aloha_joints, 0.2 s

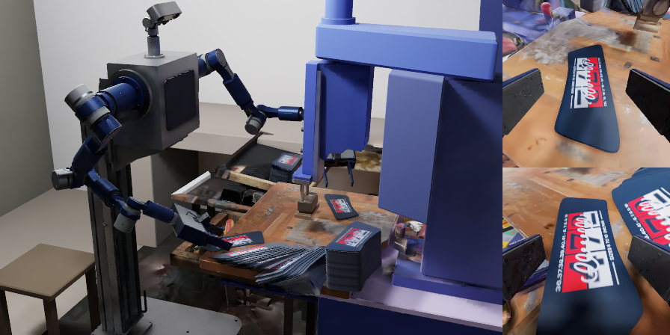R joints -136 109 114 -131 64 70 -83, 309 -186 20, 65 55 -52, 62 -78 -4, 86. L joints -114 -66 107 -76 -80 65 67, 573 281 71, 35 -77 -52, -91 -41 -1, 85. Camera 949 -1676 846, -32 88 -34, 94 34 0
[-1.990, -1.147, 1.860, -1.333, -1.400, 1.132, 1.177, 0.99, -2.366, 1.901, 1.996, -2.287, 1.115, 1.220, -1.455, 1.00]

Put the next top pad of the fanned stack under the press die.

[-1.994, -1.152, 1.869, -1.327, -1.393, 1.133, 1.171, 1.00, -2.380, 1.910, 1.985, -2.287, 1.114, 1.215, -1.459, 1.00]
